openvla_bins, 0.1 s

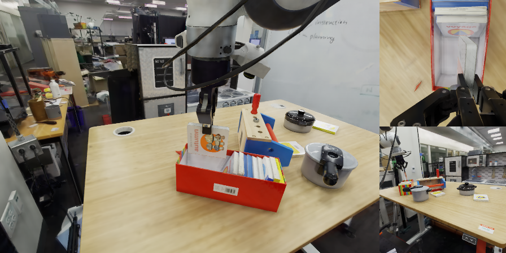R 44 2 439, 3 83 56, -25 55 -80, 13. Camera 392, 2 -89 -45

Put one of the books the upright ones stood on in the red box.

127 135 132 128 128 128 0
